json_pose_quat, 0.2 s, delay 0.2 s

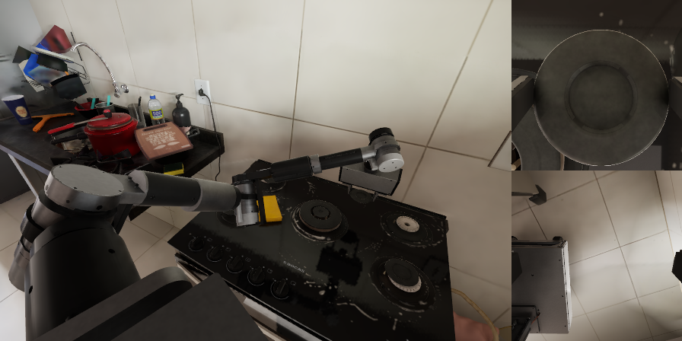R 463 -416 104, 4 1 -100, 1 -100 -1, 82. L 779 322 109, 40 17 -90, 39 -92 0, 69. Base. Head 51 34. Camera 112 57 623, 52 64 -56, 78 -63 1
{"right": {"position": [0.463, -0.416, 0.104], "rotation": [0.005, -1.000, -0.004, -0.020], "gripper": 0.082}, "left": {"position": [0.779, 0.322, 0.109], "rotation": [0.045, -0.955, -0.193, -0.220], "gripper": 0.069}, "base": [0.000, 0.000, 0.000], "head": [0.889, 0.593]}

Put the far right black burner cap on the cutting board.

{"right": {"position": [0.463, -0.416, 0.103]}, "left": {"position": [0.730, 0.423, 0.125], "rotation": [0.046, -0.954, -0.195, -0.222], "gripper": 0.055}}
